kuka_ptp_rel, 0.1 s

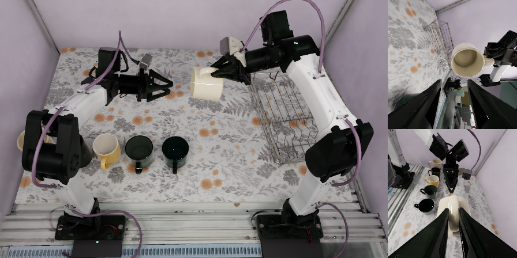R joints 18 100 107 -59 -52 -61, 353 -57 341, 12 87 -48, 97 0 23, 17. L joints -10 99 68 -7 72 -41, 367 79 246, 8 -98 -19, -21 -20 96, 49. Camera -187 37 939, 51 -5 -86, -1 -100 4

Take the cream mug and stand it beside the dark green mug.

R: PTP_REL {A1 -0.02, A2 -0.11, A3 -0.09, A4 0.02, A5 -0.01, A6 -0.02}
R: GRIP(0.2)
L: PTP_REL {A1 -0.29, A2 0.21, A3 -0.15, A4 1.21, A5 -0.19, A6 -0.42}
L: GRIP(51.8)
